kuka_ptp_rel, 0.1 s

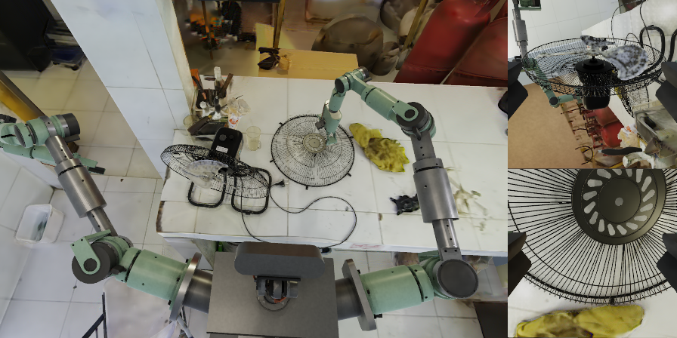R joints 10 80 -32 -34 126 74 -76, 651 -229 164, 6 -3 -100, 95 31 5, 75. L joints -24 39 -51 60 -55 132 -100, 330 586 359, -10 -97 -23, 21 21 -95, 75. Camera -114 37 1235, 47 3 -88, 6 -100 0

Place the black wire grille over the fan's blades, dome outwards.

R: PTP_REL {A1 -1.94, A2 1.01, A3 0.84, A4 2.96, A5 0.01, A6 0.80, A7 -2.61}
